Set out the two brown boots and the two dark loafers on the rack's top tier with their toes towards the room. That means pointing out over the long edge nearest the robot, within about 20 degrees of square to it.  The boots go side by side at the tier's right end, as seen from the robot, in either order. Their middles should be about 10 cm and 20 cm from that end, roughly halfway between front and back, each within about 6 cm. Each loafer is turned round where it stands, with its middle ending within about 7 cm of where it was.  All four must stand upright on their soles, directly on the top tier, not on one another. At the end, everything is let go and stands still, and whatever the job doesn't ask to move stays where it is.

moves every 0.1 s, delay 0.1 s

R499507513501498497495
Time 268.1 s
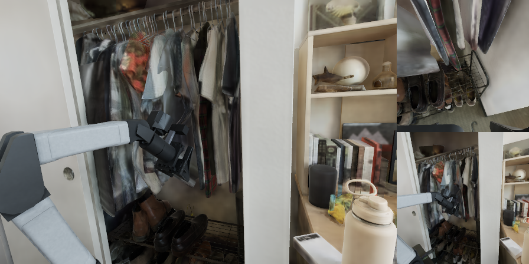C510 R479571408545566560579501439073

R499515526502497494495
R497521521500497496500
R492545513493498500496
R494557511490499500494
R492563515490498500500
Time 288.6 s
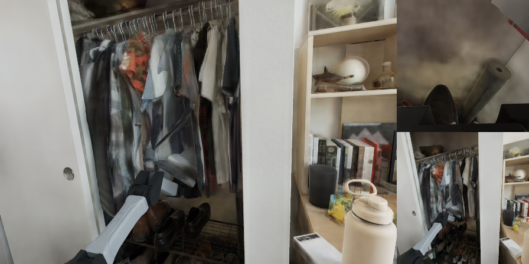C510 R492643505551538577586471458027

R491520482490499502500
R493515484492499502500
R495510486493499501500
R496510486493499501500
R496509487493499501500
R496509487493499501500
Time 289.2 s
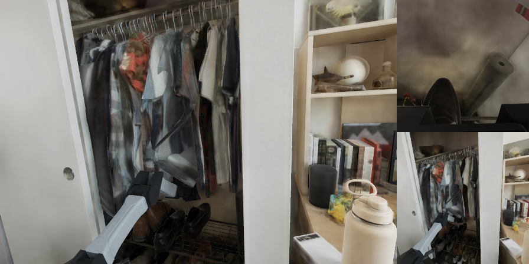C510 R490646503550542576586470459027

R497508489495499501500
R497507492496499501500
R498507495497499501500
R499505497
R499502499
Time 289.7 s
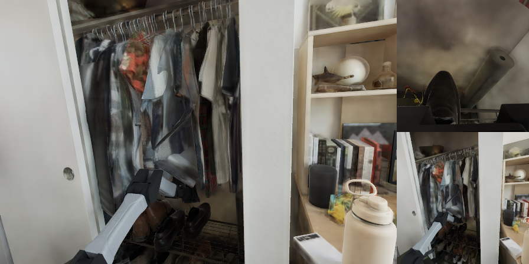C510 R490648500550546574587470460027

hold
hold
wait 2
R496477502504498498510
R491455504508497496510
R483445498510496495510
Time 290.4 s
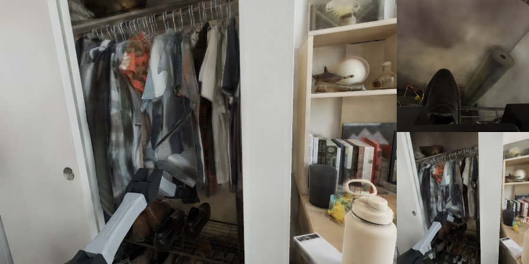C510 R489646499549546574587469461035

R476445493510496495500
R470467483505495496508
R468491475500495497506
R473510475497496498500
R473515475495497498506
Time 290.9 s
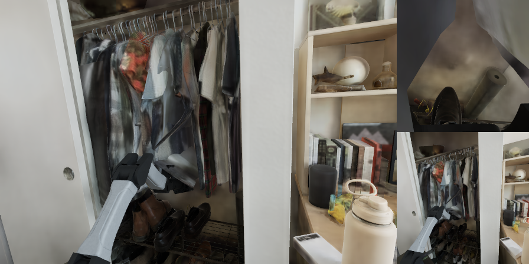C510 R477628493546534582588469464045

R471511475496497498506
R469502476498497498500
R467495479499497498506
R467494480499498497506
R468496479499498497500
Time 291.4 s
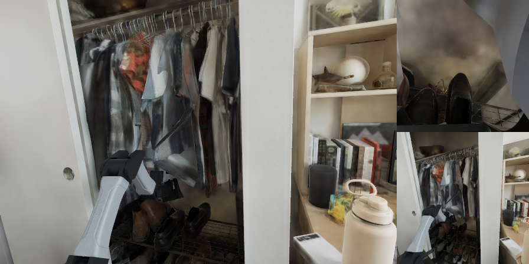C510 R463630482540538583590466472057

R479500485
R480501485497500498505
R477501483496500498505
R470500479496499499500
R477500486497499499500
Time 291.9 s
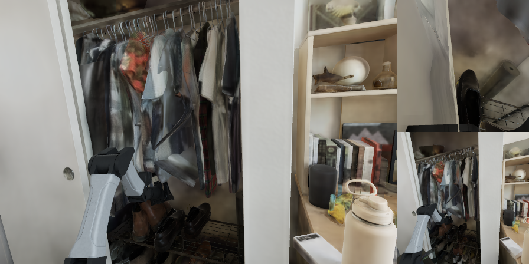C510 R452629476537541584591464478061

R477502487495499499500
R475504485493499499500
R472504484493499499500
R467496495495498499500
R467489504495498499500
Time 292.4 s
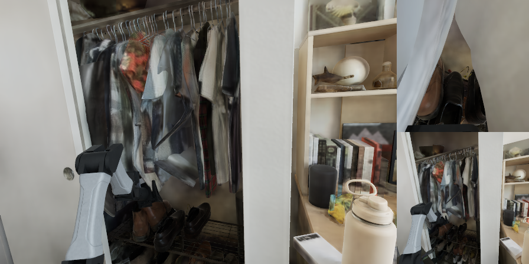C510 R438629470531548582591460489061

R478487509
R483473525503500501500
R486464533503500502500
R487462541503499502500
R485464547504498503500
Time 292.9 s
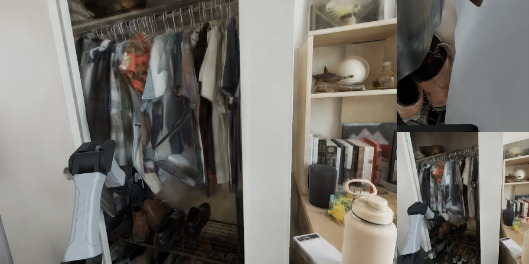C510 R429622473528556578591458498061

R486476551503497503500
R488493551499497503500
R491512535497497502500
R492518533497497502500
R492517537497497501500
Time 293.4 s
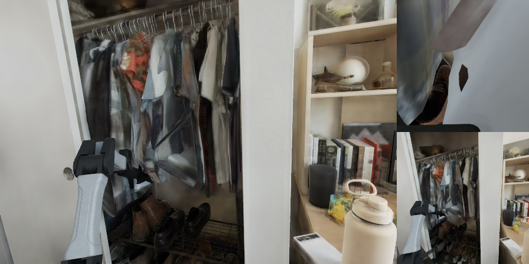C510 R425613488523556579592461501061

R489512545498497500500
R488511545
R490512531
R491521525500498499500
R491527522
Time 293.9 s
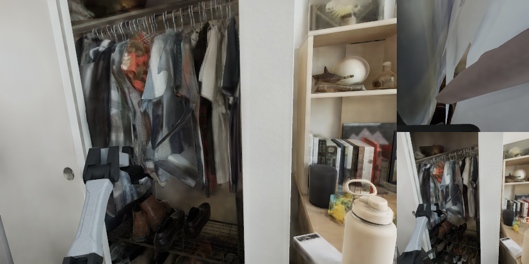C510 R421612501521557579592461504061

R492531522499497499500
R496535515
R498536510497499499500
R500534508
R501531507
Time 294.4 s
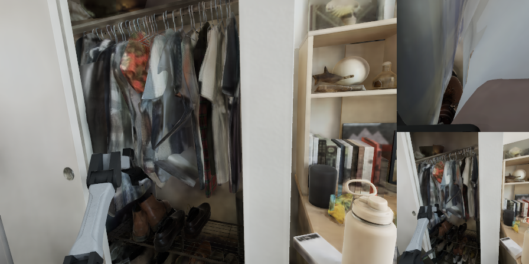C510 R420617505520557580592461506061

R502530506
R502530507
R503532506
R503532506
R503530505
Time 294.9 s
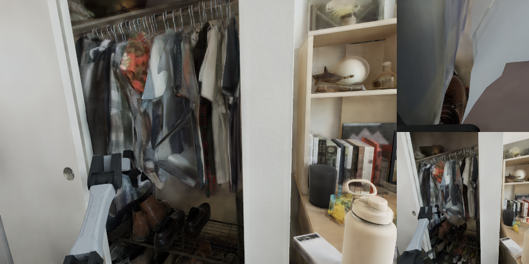C510 R420619506519557580592461506061

R504527505
R503524505
R504524505
R504524505
R503523503
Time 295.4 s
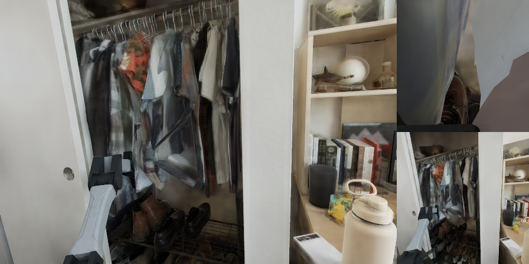C510 R420621507519557580592461506061

R501517501
R501508501
R501498502
R501494502
R501496501
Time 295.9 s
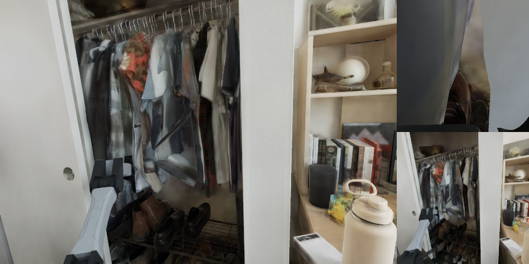C510 R420626507519558579592460507061

R501498500
hold
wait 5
R505510503501499500500
R508520506
R508523503
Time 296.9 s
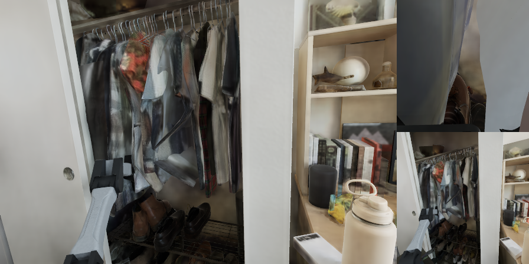C510 R420625509519556581592461506061

R510536498497500499500
R507537499497499500500
R504532497496499500500
R505534495495499500500
R505533496496499499500
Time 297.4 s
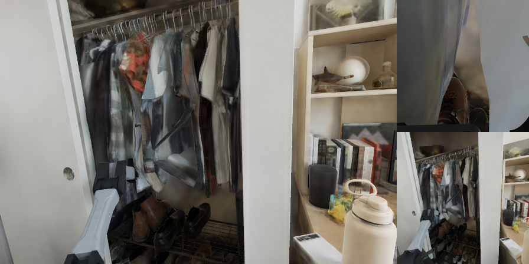C510 R423631511518554582592461505061

R505530497497499499500
R504526496496500499500
R504526495496500500500
R504525496497500500500
R504523498
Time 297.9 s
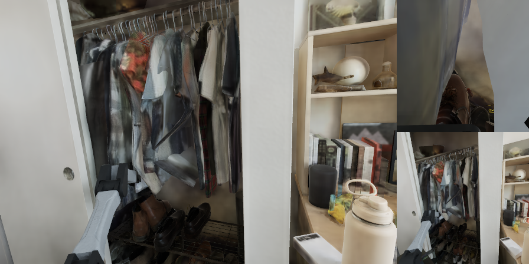C510 R424635511518554582592460506061

R505524497
R504524497497500500500
R503520497
R501515498
R500511499
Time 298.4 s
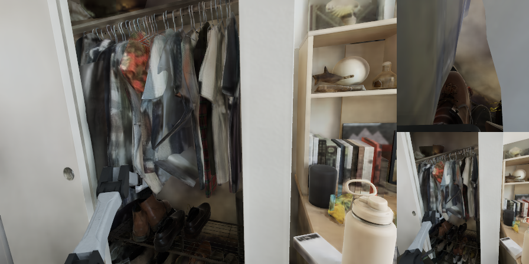C510 R426639511518555582592461506061

R500511499
R500511499
R500511498
R500510498
R500507498
R500503499
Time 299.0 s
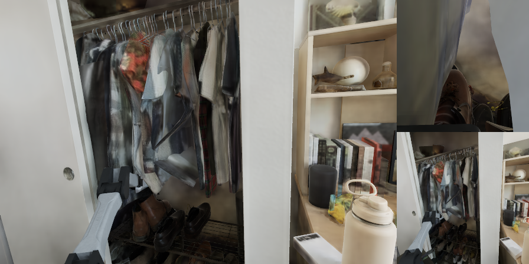C510 R426641511518556581592461506061

hold
hold
R500500500500500500460
R500500500500500500460
R500500500500500500460
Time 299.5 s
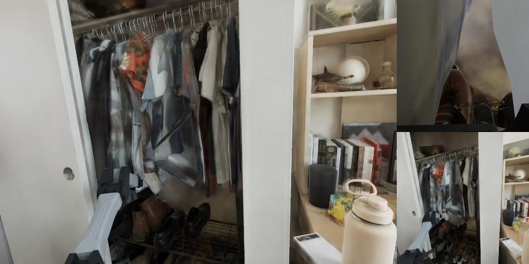C510 R426641511518556581592461506025

R500500500500500500476
R502501499499500499490
R502501499499500499491
R501501499499499499491
hold
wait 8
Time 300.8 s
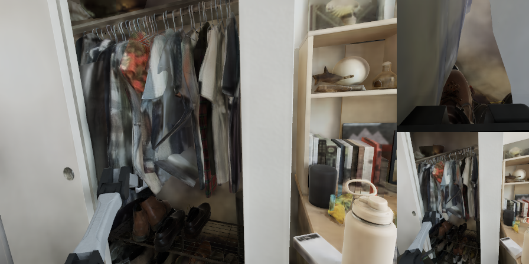C510 R425641511518555581592461506011

hold
hold
hold
R501491500
R501482500501501500491
R500470501
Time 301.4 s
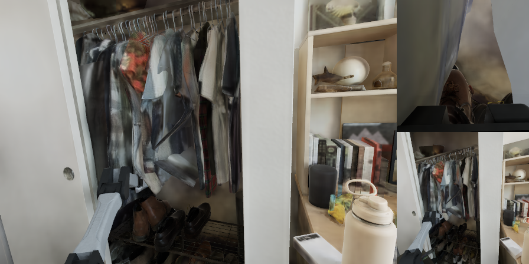C510 R426641511518556581591460508010

R500458502504501501491
R499442502505501501491
R499427503508502502491
R498428506509502503492
R503416505512507504493
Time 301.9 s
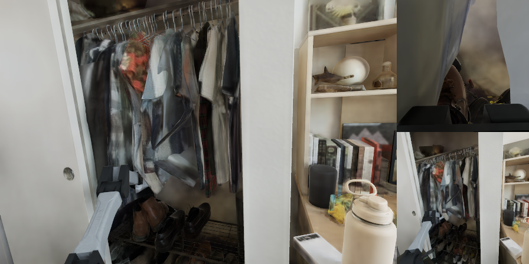C510 R426640507517562577591459512008

R503418508514507504493
R502419511515507503493
R502423515517507503494
R502423515517507503494
R502424515517507503494
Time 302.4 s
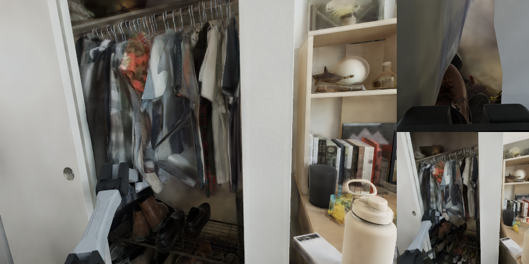C510 R426639505517565574591460514008

R502424515517507503494
R502425516516506502494
R502429515515505501494
R507423509514508502494
R517428501513514504494
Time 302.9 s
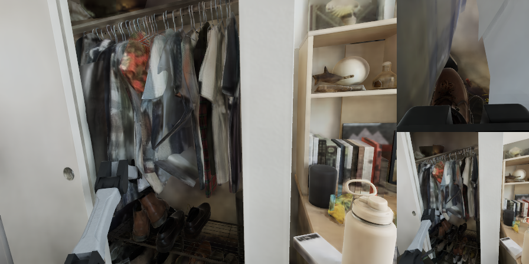C510 R427631506520560577592461506007

R525438493511520506494
R530459485509523507495
R532479479506525508495
R529493475504525509495
R526497474504525509495
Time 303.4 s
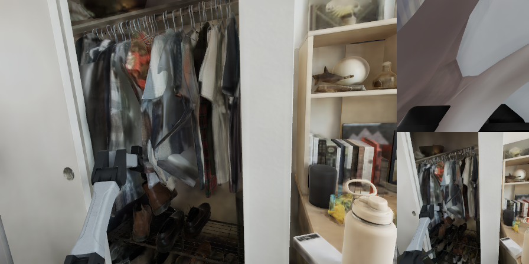C510 R439612502540552576591468475006

R523496473505525510495
R521491474507526510495
R521486475509527509495
R522485475511527509495
R523487473511528508495
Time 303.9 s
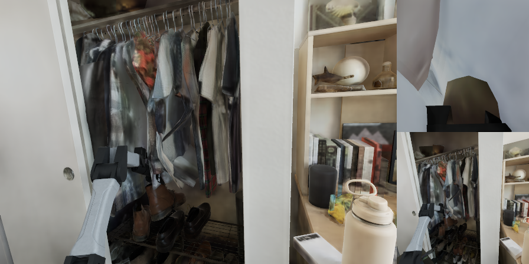C510 R447613491556554562581477446006

R524490471510528507495
R525495470510529506495
R525499469510529505495
R525501467510530504495
R526501466510530503495
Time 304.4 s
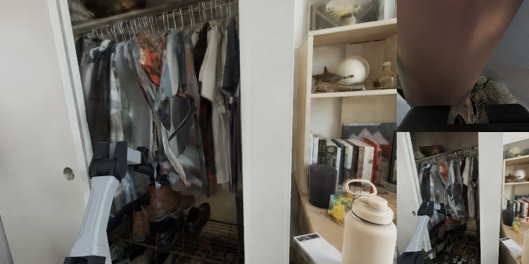C510 R456612479571554545560487421006

R527501465511530502495
R529501464512530501495
R530501463511530499495
R531502463510529498495
R525502471508523497495
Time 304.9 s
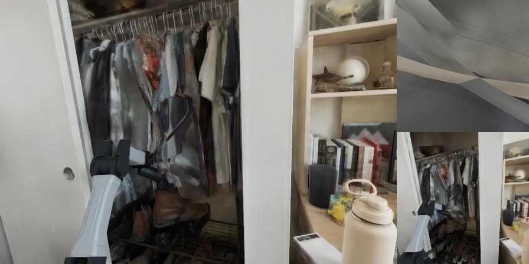C510 R466615465581555523531494405006

R525504470507522497495
R526506467505523497495
R524506468504521497495
R528510469504522495495
R530514469503524494495
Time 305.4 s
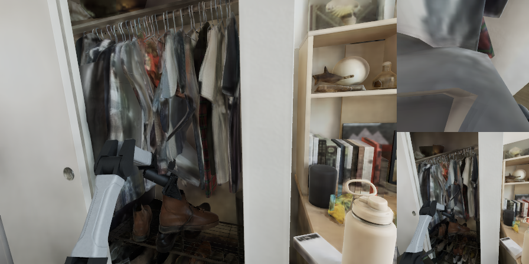C510 R474617454583555504506498400006

R525515472502521494495
R523527479501520494495
R521537488502520494495
R517546489499519495495
R512541490498514496495
